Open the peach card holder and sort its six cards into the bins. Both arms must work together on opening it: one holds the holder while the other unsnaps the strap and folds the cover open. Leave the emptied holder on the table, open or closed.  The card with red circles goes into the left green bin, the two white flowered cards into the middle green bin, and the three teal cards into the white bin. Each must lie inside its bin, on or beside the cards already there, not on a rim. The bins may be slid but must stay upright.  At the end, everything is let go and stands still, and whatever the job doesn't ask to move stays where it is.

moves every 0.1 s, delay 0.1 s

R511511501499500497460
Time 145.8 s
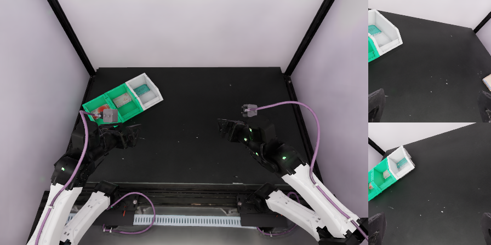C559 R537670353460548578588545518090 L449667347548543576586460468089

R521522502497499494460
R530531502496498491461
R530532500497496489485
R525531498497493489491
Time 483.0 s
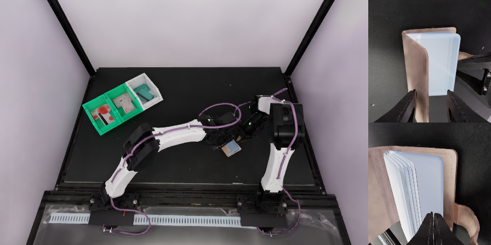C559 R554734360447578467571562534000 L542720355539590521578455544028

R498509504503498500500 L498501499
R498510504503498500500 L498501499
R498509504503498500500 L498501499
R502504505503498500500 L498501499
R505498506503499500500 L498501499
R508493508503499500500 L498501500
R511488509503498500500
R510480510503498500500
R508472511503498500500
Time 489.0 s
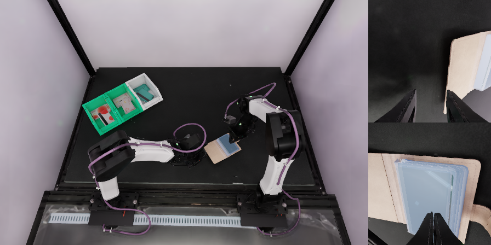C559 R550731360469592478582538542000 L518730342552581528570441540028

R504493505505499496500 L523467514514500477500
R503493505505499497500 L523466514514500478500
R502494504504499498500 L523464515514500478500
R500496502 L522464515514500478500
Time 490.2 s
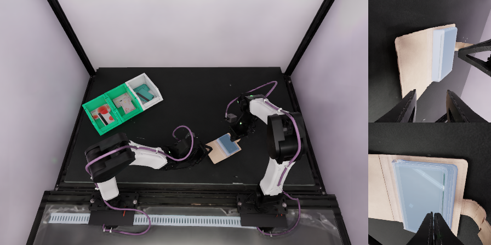C559 R551729362472594482583533544000 L525723346573557538549418529028

L506488505504500496500
L504491504503499497500
L502494503
L501496502
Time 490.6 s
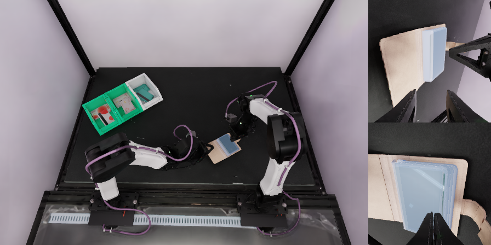C559 R551729362472594482583533544000 L526721347575553540546415526028

L501497501
L501498500
L501498500
L501498500
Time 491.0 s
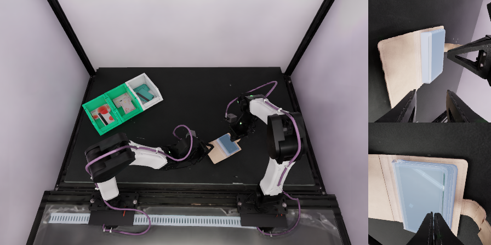C559 R551730362472594482583533544000 L526721347574553541546415526028

L501498501
L501498500
L501498500
L501498500
L501498500
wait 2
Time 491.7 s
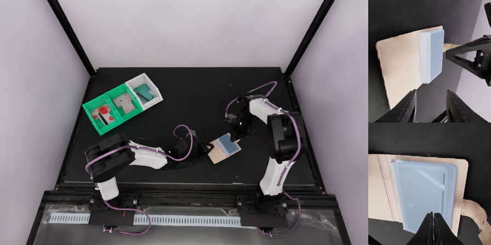C559 R551730362472594482583533544000 L526721347575553541546415526028

hold
hold
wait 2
R495498500502501497540
R491497499503501495540
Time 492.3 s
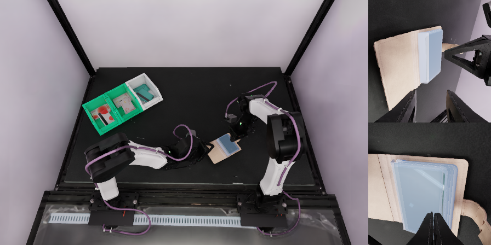C559 R551730362472594482583533544012 L526720347575553541546415526028

R489496499504501493540
R494496499504501493518
R498495499505502492512
R500495499506502492500
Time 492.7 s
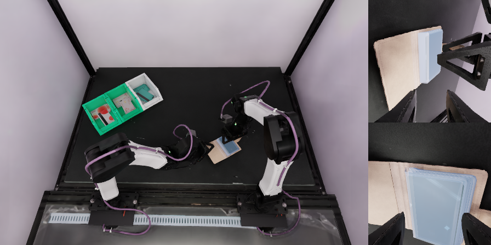C559 R546730361475595482584530545055 L526720347575553541546415526028

R501494499506501492500
R501497497505501493500
R502499495505501493500
R503500495504501493500
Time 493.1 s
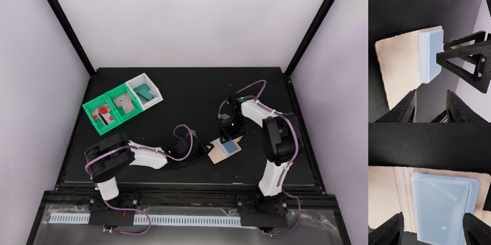C559 R545730361479597484586526545055 L526720347574553541546415526028

R504498496504501494500
R505497498503501495500
R506497498503501496500
R506497498503501497500
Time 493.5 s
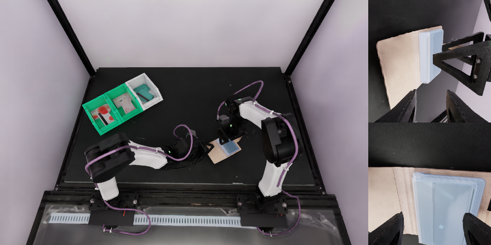C559 R544731361481597485586523545055 L526720347574553541546415526028

R506497497503501497500
R505496498502500497500
R503497499
hold
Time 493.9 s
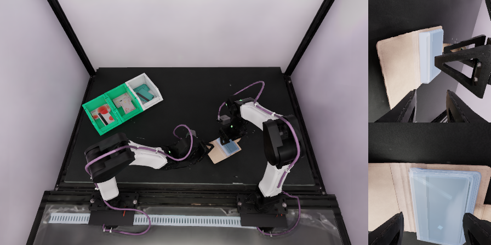C559 R545730360484598488587520545055 L526720347574553541546415526028

hold
hold
hold
R500502499
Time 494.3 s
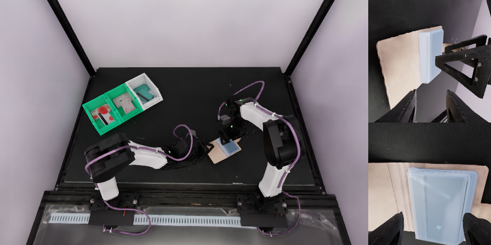C559 R545730360484598488587519545055 L526720347574553541546415526028

R500504500
R500506500
R500508499
R500509499
R500510500
R500509500
R500507500
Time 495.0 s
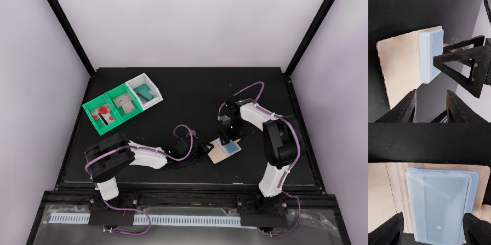C559 R546731360484598489587519545055 L526720347574553541546415526028

R500507500
R500506499
R500506499
R500506499
R500506499
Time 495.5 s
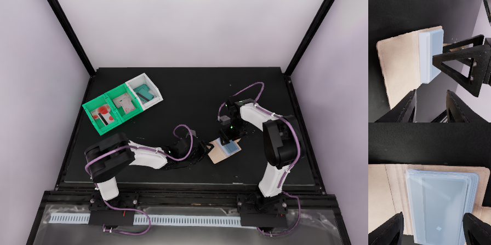C559 R545731360484598489587519546055 L526720347574553541546415526028

R500506499
R500505499
R500503499
R500503498
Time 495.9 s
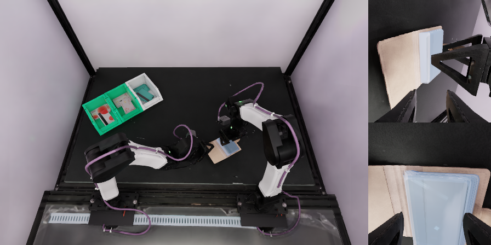C559 R545732360484598489587519546055 L526720347574553541546415526028

R500503498
R500503499
R500503499
R500503499
R500503499
R500503499
R500503499
R500503499
R500502499499500500478 L496496498
R500501499499500500478 L492491495
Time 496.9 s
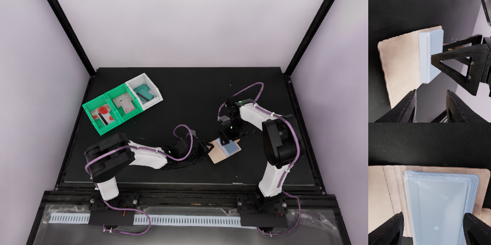C559 R546732361485598489587518546049 L526720347574553541546415526028

R499500498499500501485 L489487492
R498499497 L485489490
R497495496497500504500 L482496487498501504500
R496492496496500505500 L479504485497501506500
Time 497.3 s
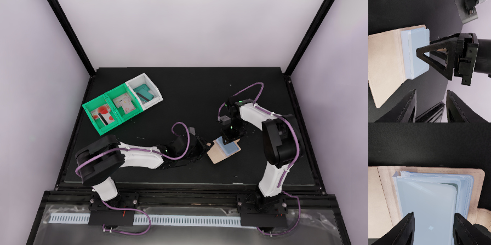C559 R546732361486598489587518545035 L524711347577548542541412524028

R495488495495500508500 L479506484497501506500
R493484496495500510500 L480506484497501506500
R490479494493499513500 L481506484497501506500
R488474493492499514500 L481506484497501506500
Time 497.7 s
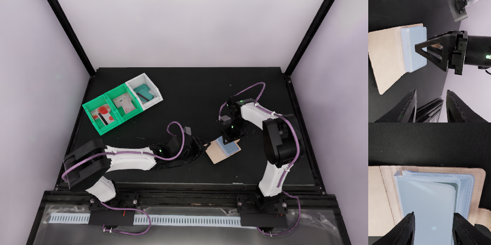C559 R546732360481597485587524544034 L520706344577548542542412524028

R490475497495499512500 L484511487497501506500
R492477501499499509500 L487516489497500506500
R494481503501499506500 L491520492497500506500
R495483504502499505500 L493522493497500506500
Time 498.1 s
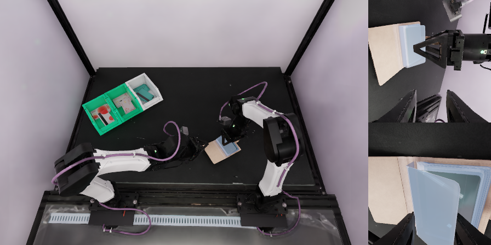C559 R544730358474594480585532542034 L518704342577549541542413524028

R496483505502499504500 L493520494498500506500
R496483506502499504500 L494519494498501505500
R497485506502499504500 L495517495498501505500
R498489504502500503500 L497512497498500503500
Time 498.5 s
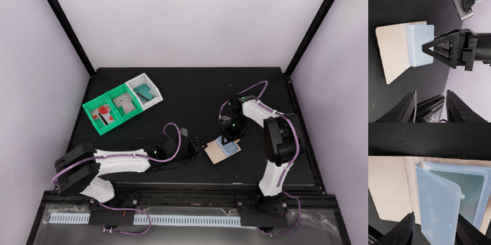C559 R543727359472594480583534543034 L517707341575552541545414526028

R499493501 L499507498
R499495500 L500505499
R499496501 L500505500
R500496502 L500504501
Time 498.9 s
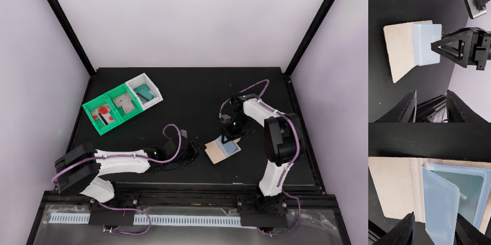C559 R543726359471593479583536543034 L516708340575553540546415526028

R500497502 L500502501
hold
hold
hold
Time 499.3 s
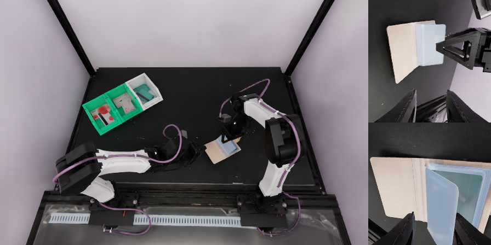C559 R543725359470593481583535543034 L516709340574554540547416527028

hold
R491494496498500505500
R483487492495500510500
R472486485493500512500
R465488480493500512500
R460497475495500507500
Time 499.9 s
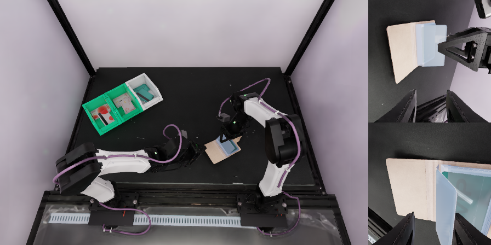C559 R538722357463590478579543542034 L516709340574554540547416527028

R458506473497501503500
R466519476498502499500
R474529481499504496500
R482536488500505495500
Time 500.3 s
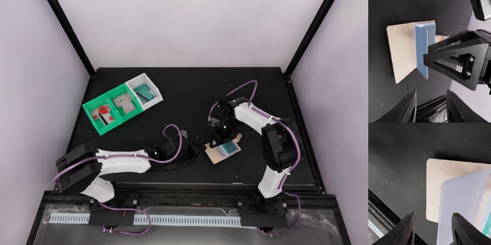C559 R526723350462589475577546544034 L516709340574554540547416527028

R486539492502505494500
R496520498502504493500
R505501503502504492500
R521492511502503492500
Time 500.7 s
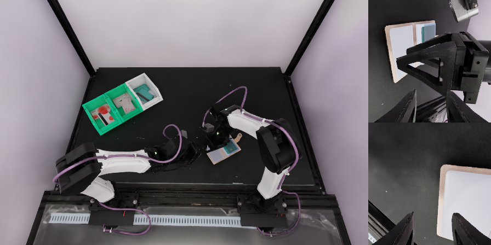C559 R522727348463590477579543544034 L516709340574554540547416527028

R532487518503503492500
R542491522503502493500
R548498521502500493500
R543504516501498493500
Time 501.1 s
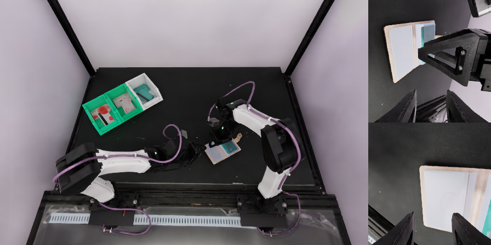C559 R531723355465592482583539541034 L516709340575553540546415526028

R539507514501496493500
R535510512500496493500
R526512508499496493500
R523515505498496494500
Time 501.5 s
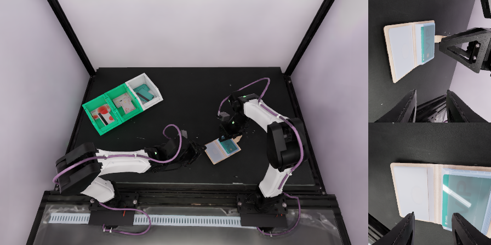C559 R541722360467593485583536542034 L516709340575553540546415526028

R522516503497497495500
R517515502497497495500
R517516502497498496500
R515516502497498496500
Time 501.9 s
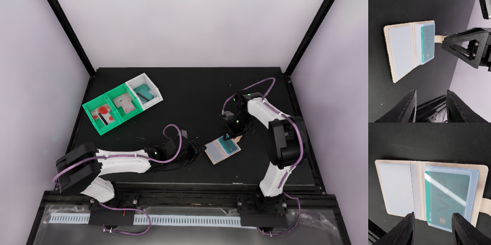C559 R546723361468594485583535543034 L516709340575553540546415526028

R516516501497498496500
R513516501497499496500
R512515500497499496500
R512516500497499496500
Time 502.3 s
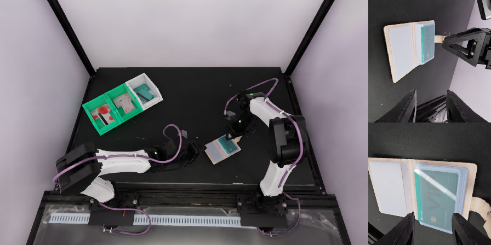C559 R548724362469594485583535544034 L516709340575553540546415526028

R513517501497499496500
R514518501497499496500
R512517501497499496500
R509515500497499496500
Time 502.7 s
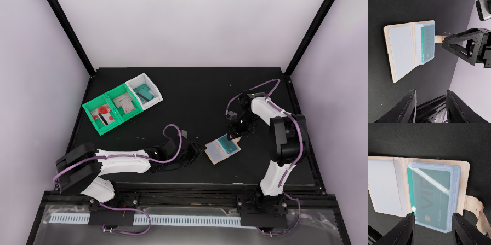C559 R550725362469594484583535544034 L516709340575553540546415526028

R507514500498499496500
R506513500498499496500
R506513500498499496500
R506513500498499497500
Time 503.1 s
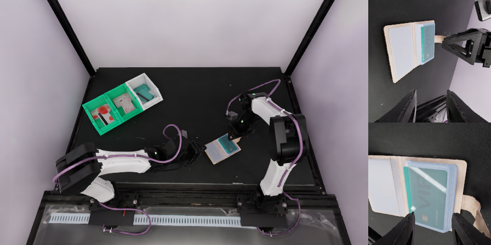C559 R551726362469594483583535544034 L516709340575553540546415526028

R505511500498499497500
R504507500
R502503500
hold
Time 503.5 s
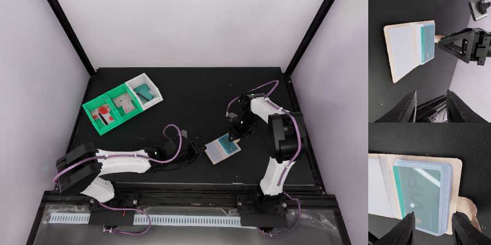C559 R552729362472594482583533544034 L516709340575553540546415526028

hold
hold
hold
R502503497500501500466 L508506505501501500488
R503506495500502500466 L516513510501501499488
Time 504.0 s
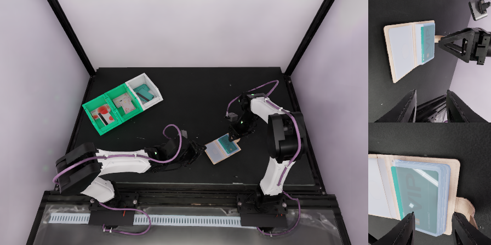C559 R552729363472594482583533544018 L516709341575553540546415526024

R503509494500502500482 L524519514501501499492
R502510493 L529519516
R501507494 L525503514502501496500
R500506496 L526495515504502494500
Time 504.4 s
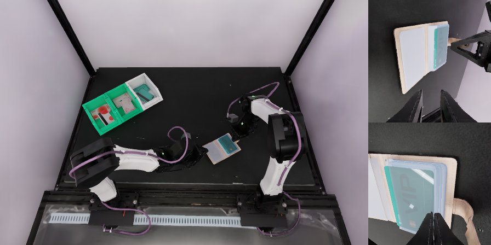C559 R553731362472595483584533544000 L521719343573557539549418528016

R500507495 L524494515504502494500
R501508494 L524500516503502495500
R501507494 L519500512502502496500
R501507493 L516499510502502497500
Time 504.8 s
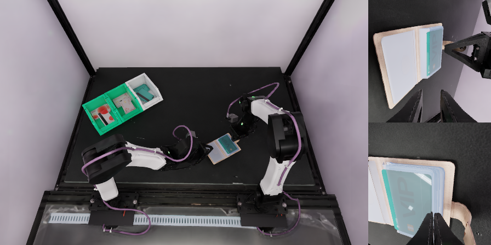C559 R553732363472595484584532544000 L526721346574554540547416527016

R501507493 L516496509502502497500
R500508492497501500500 L517496509502502497500
R500508492497501500500 L515499509502502497500
R501508492497501500500 L513500508502502498500
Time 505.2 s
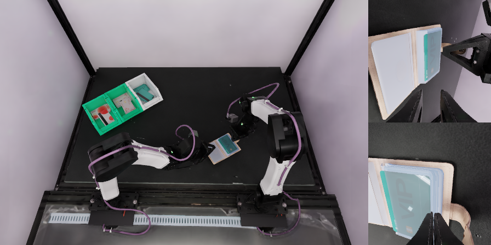C559 R553732363472595485584532544000 L529721348575553541545415527016

R501508492497501500500 L514500508502503498500
R500507493497501500500 L514498509502503498500
R500507493497500500500 L513496508502503497500
R500506492497500500500 L510496506502502498500
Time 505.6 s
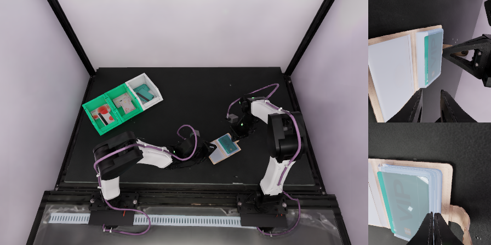C559 R553733363472595485584532544000 L530723349575552541545415526016

R500505492497500500500 L508495504502502498500
R500504493 L508495504502502498500
R500504493 L507495504502502499500
R500504493 L507496503
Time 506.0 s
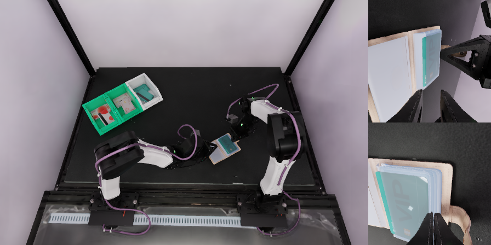C559 R553733363472595484584532544000 L531723349576551541544414526016

R500504494 L506497503
R500503495 L504499502
R500503495 L501501501
R500503495
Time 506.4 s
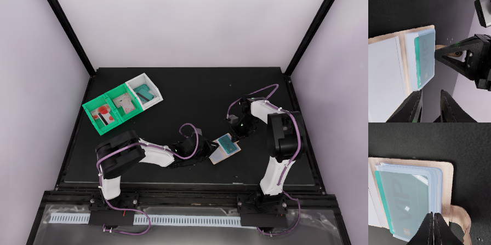C559 R553733363472595484584532544000 L533722350576550540544414524016

R500503495
R501503495
R501503495
R501503495
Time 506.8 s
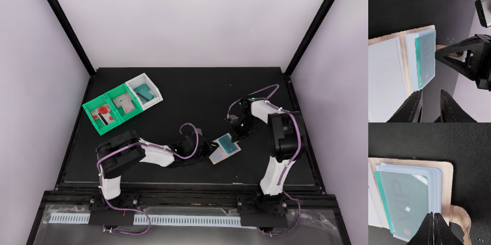C559 R553733363471594484584533543000 L533722350576550540545414524016

R501503495
R501503495
R501503495
R501503497 L503506501
R501504500 L506513503
R498504499498499499500 L508519504
R495504498498498499500 L509519504
R494504497498497499500 L507510503
R491504496498496499500 L507503503
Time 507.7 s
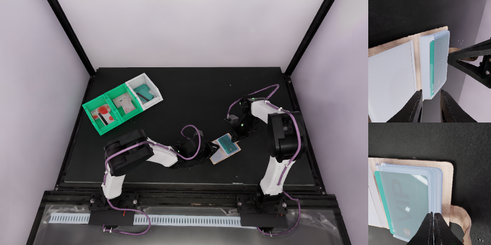C559 R553733363471594484584533543000 L534730351575553539547415525016

R488504495498495499500 L507500503501499497500
R488504496498495499500 L506500503501499497500
R487504495498494499500 L505503502
R486504496498494499500 L504504502
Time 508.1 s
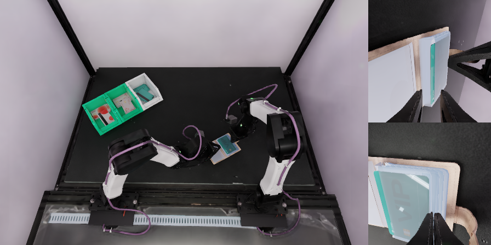C559 R552733362472594483583533545000 L536730351576551540545414524016

R485504495498494499500 L505503502
R486504496498495500500 L505504502
R489505497499496500500 L505504502
R490504497499497501500 L504503502
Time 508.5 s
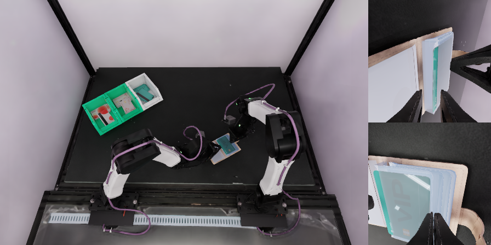C559 R551733362473595482582532547000 L537732352576551540545414524016

R490505497498497501500 L503501501
R490505497498497501500 L502499501
R490504497499497501500 L502498501
R490504497499497501500 L502498501
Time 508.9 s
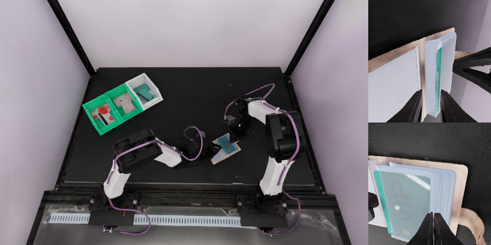C559 R551733362473595482582532547000 L537733352576551540545414524016

R490504497498497501500 L502499501
R490505497498497501500
R490505497498497501500
R490504497499497501500
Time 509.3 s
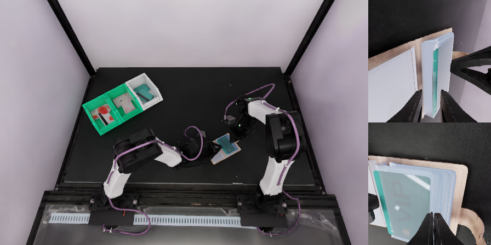C559 R551733362473595482582532547000 L537732352576550540544414524016

R490505497499497501500
R490505497498497501500
R490505497498497501500
R490504497498497501500
R490504497499497501500
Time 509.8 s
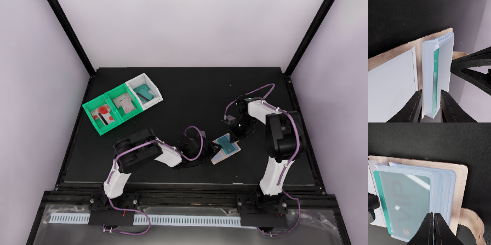C559 R551733362473595482582532547000 L538733352577550540544414524016

R493504497498497501500 L500501500
R496503498499497501500 L501503500
R497503498498497501500 L501503501
R497503498498497501500 L502503501
R497503497498497501500 L502502502
R497503497 L504500502
R497503497 L504499503
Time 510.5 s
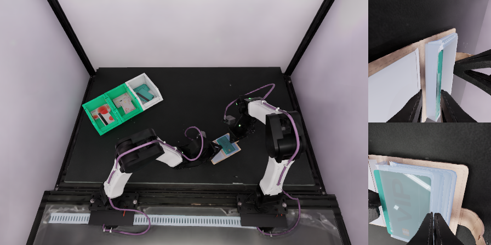C559 R551733362473595482582532548000 L538734353576550540544414524016

R497503497 L504499503
R497503497 L503499502
R497503497
R497503497 L500502500
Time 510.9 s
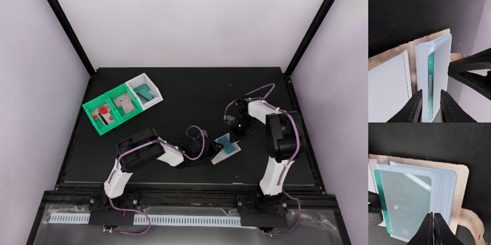C559 R551733362473595482581532548000 L540732354577549541543413524016

R497503497 L498503500
R497503497 L498504499
R497503497 L498504499
R497503497 L498504499
R497503497 L498504500
R497503497 L498504499
R497503497 L498504499
R497503497 L498503499
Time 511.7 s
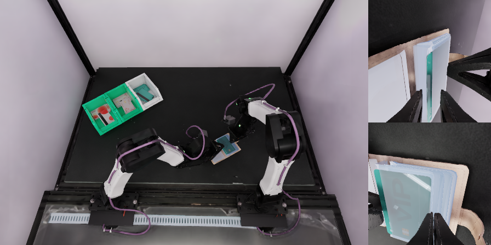C559 R551733362473595482581532549000 L540733354577549540543413524016

R497503497 L499502500
R497503497
R497503497
R497503497
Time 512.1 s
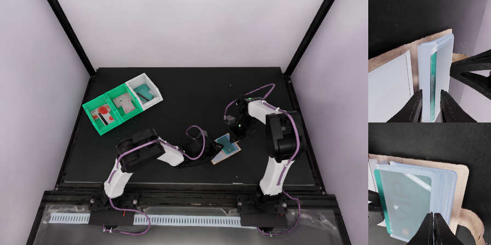C559 R551733362473595482581532549000 L540733354576550540544414524016

R497503497
R497503497
R499505498498499500507 L501500500500500500495
R501507499 L503500500500500500495
R503508501 L502500500500500500494
R504510502 L502500500500500500495
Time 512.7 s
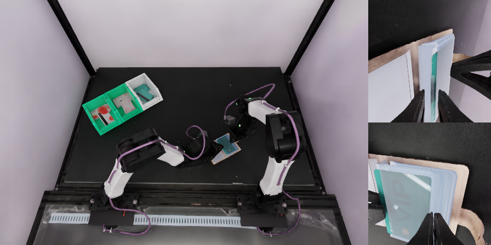C559 R551733362472594482581533549000 L540733354576550540544414524011

R504510501 L498499500501500499495
R504510501 L496497498501500497495
R503510501 L493496497503500495500
R503510501498499498500 L491495495504500492500
